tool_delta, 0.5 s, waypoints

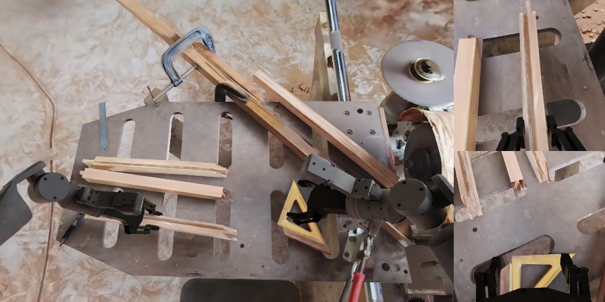R 130 718 207, -62 74 26, 40 0 92, 72. L -206 798 179, 70 71 -10, -14 -1 -99, 27. Camera 863, -4 91 42, 100 4 0

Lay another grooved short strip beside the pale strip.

R500500500 L472454478492500508473
